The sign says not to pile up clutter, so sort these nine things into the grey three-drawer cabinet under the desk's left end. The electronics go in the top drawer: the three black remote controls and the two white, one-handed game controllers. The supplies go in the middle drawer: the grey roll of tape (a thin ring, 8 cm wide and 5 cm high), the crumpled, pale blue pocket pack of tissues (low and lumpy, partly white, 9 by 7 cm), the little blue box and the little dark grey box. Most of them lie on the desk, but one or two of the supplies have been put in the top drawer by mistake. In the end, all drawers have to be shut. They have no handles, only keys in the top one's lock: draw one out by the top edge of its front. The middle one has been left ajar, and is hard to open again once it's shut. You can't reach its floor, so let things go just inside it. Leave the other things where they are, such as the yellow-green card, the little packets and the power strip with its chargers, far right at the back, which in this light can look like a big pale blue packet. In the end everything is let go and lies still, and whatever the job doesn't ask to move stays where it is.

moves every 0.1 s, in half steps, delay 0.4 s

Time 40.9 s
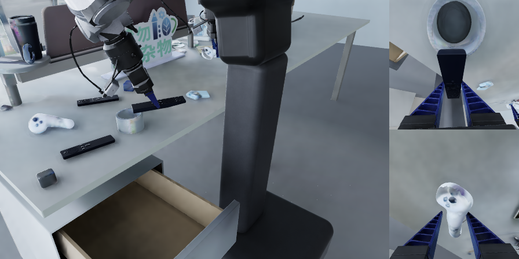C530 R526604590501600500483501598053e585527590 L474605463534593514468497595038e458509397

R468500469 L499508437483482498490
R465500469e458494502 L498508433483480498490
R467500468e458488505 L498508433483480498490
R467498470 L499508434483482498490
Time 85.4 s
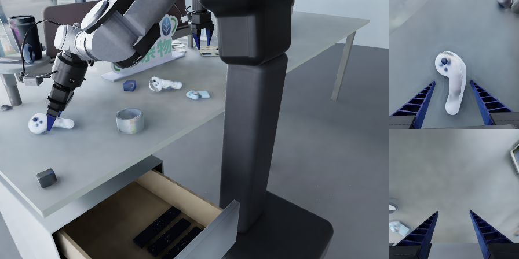C530 R513597599500600500560500580071e571511597 L389620459450587496493500600081e462537414

L498500501500500500460
L498500501500500500460
L500500500500500500460
L500500500500500500460
L500500500500500500460
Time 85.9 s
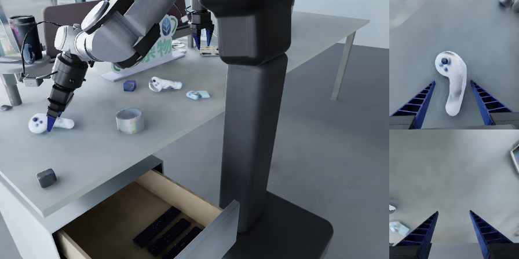C530 R513597599500600500560500580071e571511597 L389620459450587496493500600069e462537414

L500500500500500500460
hold
hold
hold
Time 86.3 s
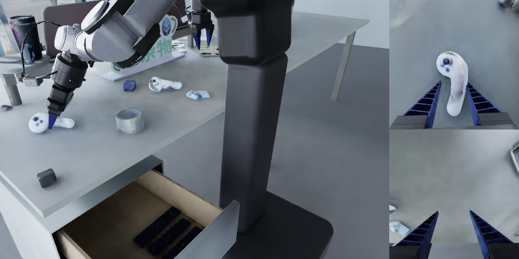C530 R513597599500600500560500580071e571511597 L388620459450587496493500600054e461537414

hold
L505454493
L509408488
L520408467
L540436451
L553472438
L547486443
L541496452
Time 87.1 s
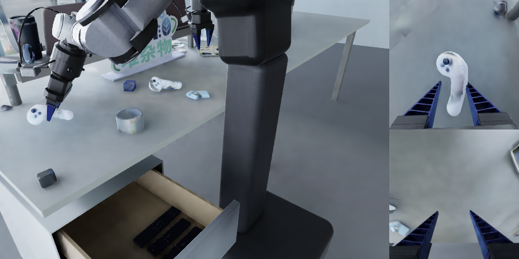C530 R513597599500600500560500580071e571511597 L391606457450586497493499600054e462532407

L540496451e546482459
L540496448e553480458
L542500449
L540498451
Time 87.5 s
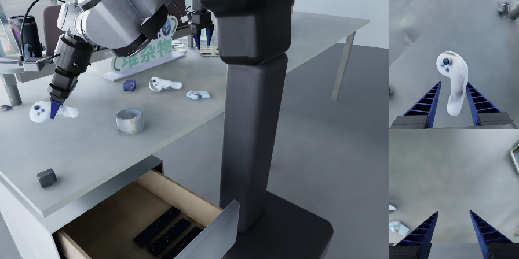C530 R513597599500600500560500580071e571511597 L400604446451587497493500600054e468525396

L543498448
L540500451
L540502451
L542502447
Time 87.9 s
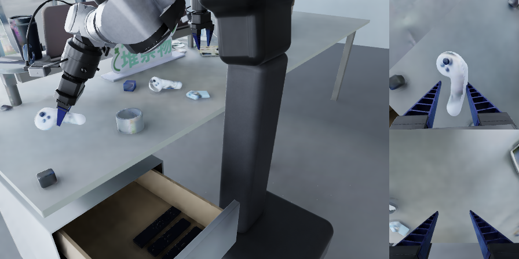C530 R513597599500600500560500580071e571511597 L409603435450587497493500600054e479520388

L542504449
L540502451500494500490
L542504447500490500490
L540504448500488500490e561492493
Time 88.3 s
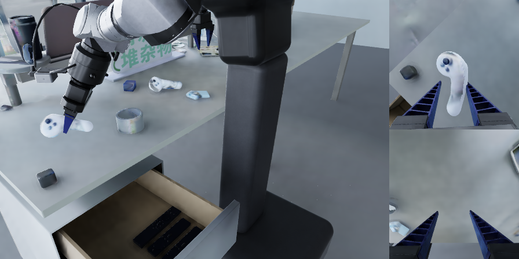C530 R513597599500600500560500580071e571511597 L418604424450587497493500600054e490514382

L540506451500486500490e563496496
L542506449501484502490
L540506451500486500490
L539506449500486500490
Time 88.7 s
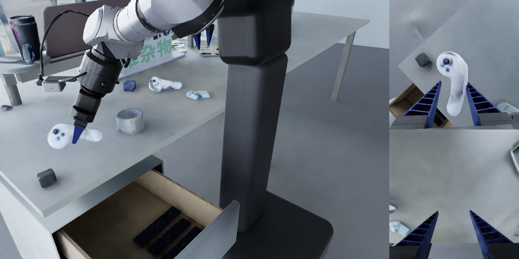C530 R513597599500600500560500580071e571511597 L427605414451587494487500599054e501510379

L540508448501484502490
L540510448500484500490
L540512448500484500490
L541514445500484500490
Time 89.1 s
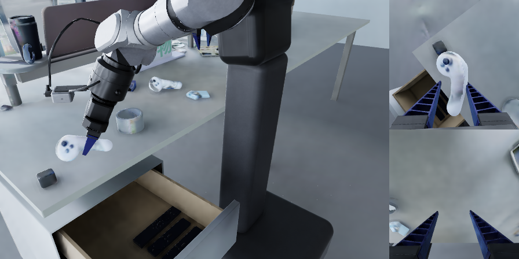C530 R513597599500600500560500580071e571511597 L435607405451587490478499598054e512509379

L540514448500484500490
L537522453498484501490e542508515
L539532452500484500490
L537532456502486499490
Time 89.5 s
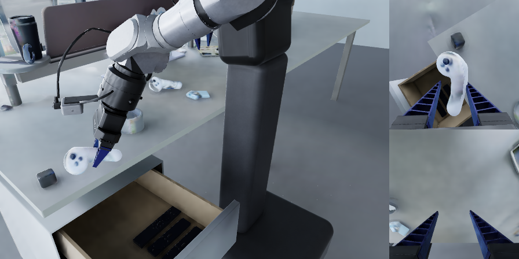C530 R513597599500600500560500580071e571511597 L443609396453587486468498595054e521508381

L527540463500486500490
L527556466500484500490e524548524
L520554477501484502490
L512558483501484502490
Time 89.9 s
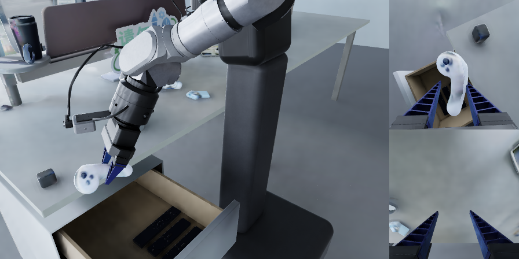C530 R513597599500600500560500580071e571511597 L451615385454587480457498590054e529510384

L505566491501484502490
L503562495500486500490
L500564500500486500490
L496568501500484500490
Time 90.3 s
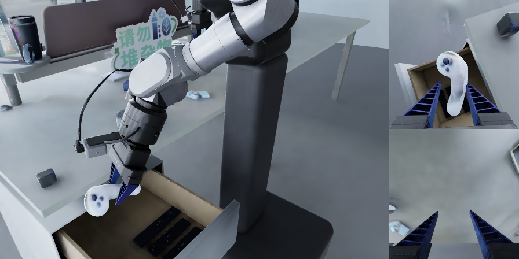C530 R513597599500600500560500580071e571511597 L456624380456587476449498586054e532517388

L498564504503484500490
L497564502501484502490
L497568500500484500490
L494562502500486500490
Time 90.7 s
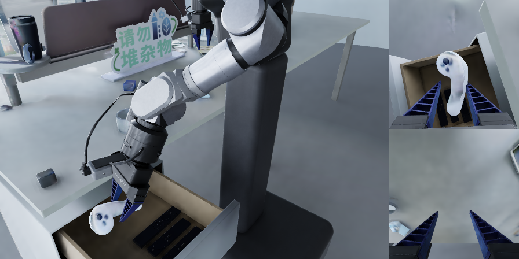C530 R513597599500600500560500580071e571511597 L456640379459587471439498579054e530531394

L494562499500484500490
L497564500501484502490
L497560500501486502490
L500536497500490500490e470518511
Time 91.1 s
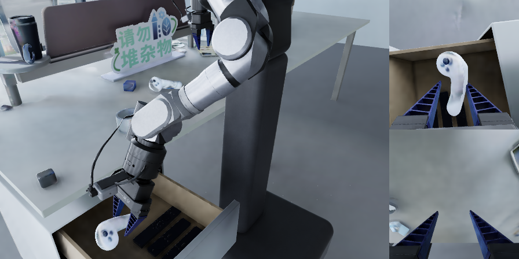C530 R513597599500600500560500580071e571511597 L456653380462587467431497572054e526542402

L499528498e472510504
L498528497
L497530500
L499524498
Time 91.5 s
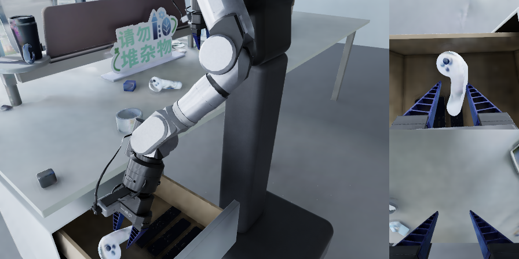C530 R513597599500600500560500580071e571511597 L456664380465587465424496565054e519549408

L499518498500496500490
L499514498
L497512500
L499512498
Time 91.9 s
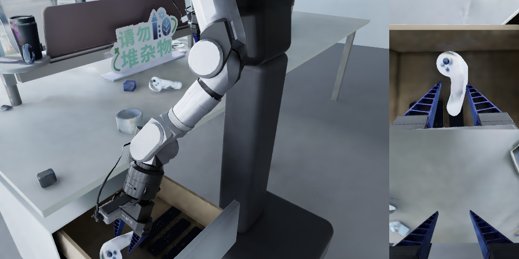C530 R513597599500600500560500580071e571511597 L455669380465587464424497565054e515551410

L500512497
L499510498e483502498
L499508498e485500497
L496502498
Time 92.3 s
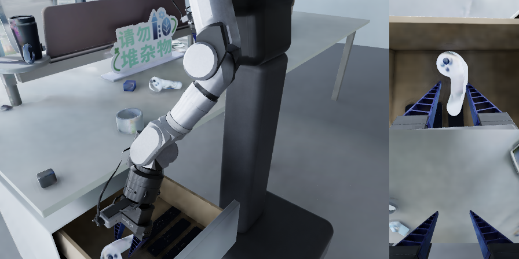C530 R513597599500600500560500580071e571511597 L455672380466587464424497564054e512553412

hold
hold
hold
L499500498500498500520
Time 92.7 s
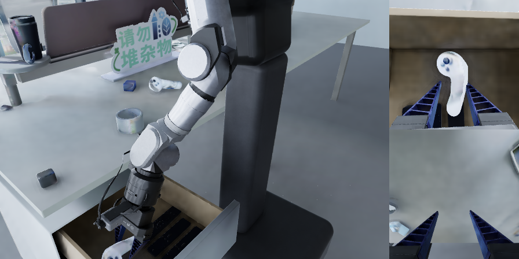C530 R513597599500600500560500580071e571511597 L456674380466587464423497564054e510553412

L499500498500498500520
L499498498500500500517
hold
hold
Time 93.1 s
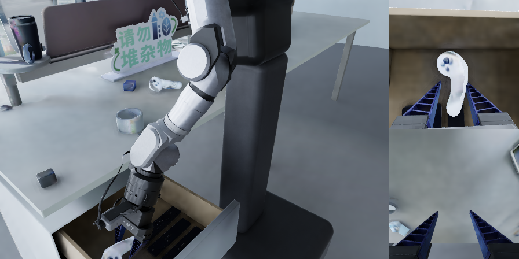C530 R513597599500600500560500580071e571511597 L456674380466587464423497564054e510553412

hold
hold
L500452500
L500404500
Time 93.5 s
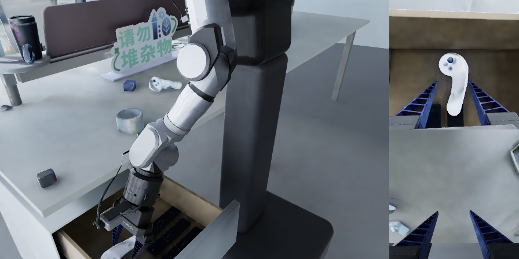C530 R513597599500600500560500580071e571511597 L455674380466587464423497564072e511552411

L500380500505508496500
L499380506511514494500
L502380499511516491500
L504382499510514490500
L505382503508514491500
L505382509508514491500
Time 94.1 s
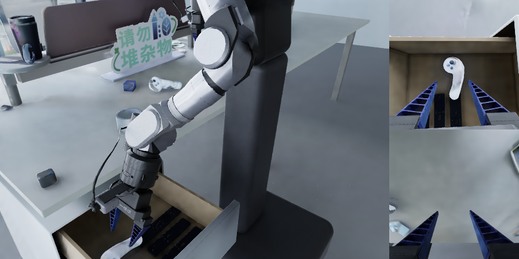C530 R513597599500600500560500580071e571511597 L456655379468589466424497565072e519541400

L503390530508512491500
L498400550508512491500
L498430565508512491500e493456488
L497454564505510493500e492486496
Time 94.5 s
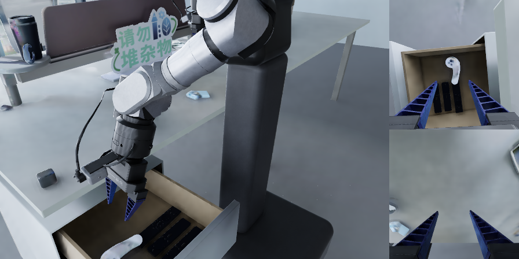C530 R513597599500600500560500580071e571511597 L457632380472593476430497572072e521520385

L495470562505506496500
L494478563506506495500
L493484572506508495500
L492488567505508496500
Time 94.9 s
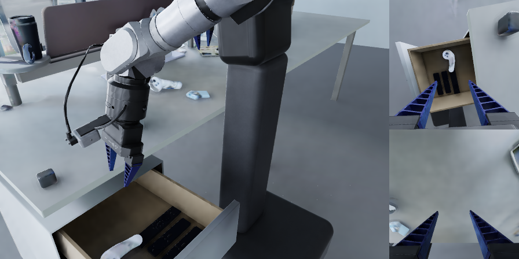C530 R513597599500600500560500580071e571511597 L458614391478596484436498577072e518505379

L494490571505508493500
L496492572505508493500
L494492571506508495500
L496492569505508493500
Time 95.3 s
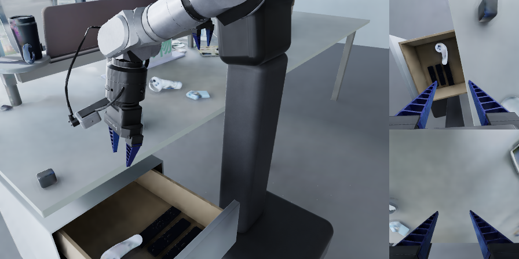C530 R513597599500600500560500580071e571511597 L457610404481597488440498580072e513506379

L497490574505508493500
L494490571506508495500
L497492571505508493500
L498492572505508493500
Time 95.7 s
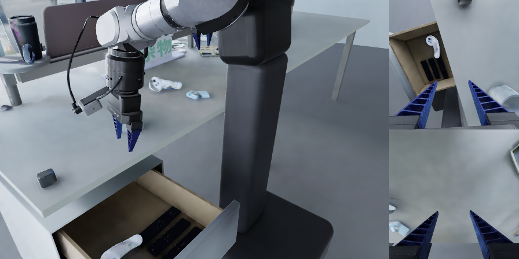C530 R513597599500600500560500580071e571511597 L457609417486599491443499582072e505511379

L497492571505508493500e459542522
L499494570505506493500e457544526
L499494577505506493500
L500494568505508493500
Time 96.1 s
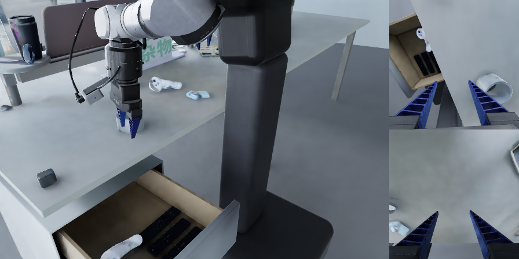C530 R513597599500600500560500580071e571511597 L457607429489599495447499585072e497516381

L500494568505508493500
L503496569505506493500
L500496568503506495500
L505496568502506493500e442520543
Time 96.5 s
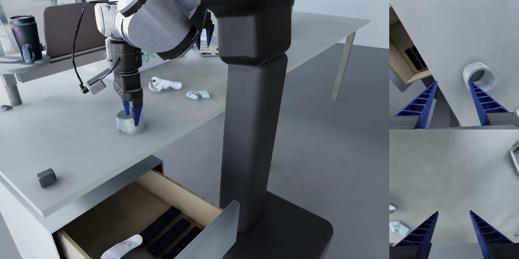C530 R513597599500600500560500580071e571511597 L457606444495600498451499587072e487525387

L505496575505508493500e439514548
L504496566505508493500
L506496566504506492500
L508496572504506492500
